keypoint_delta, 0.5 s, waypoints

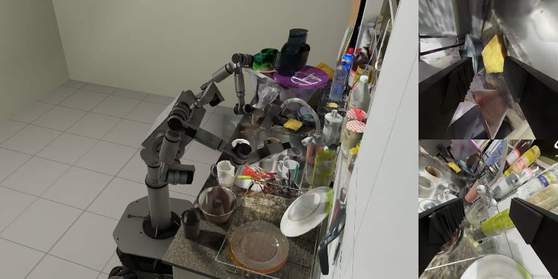R 322 972 1350, 73 24 63, 58 -71 -39, 65. L 436 1154 1884, 78 49 38, -45 87 -19, 42. Base. Head -2 42. Camera 1236, 0 56 83, 100 0 0

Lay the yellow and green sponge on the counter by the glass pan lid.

R500500500503497498497503502 L461390513513505442524498425
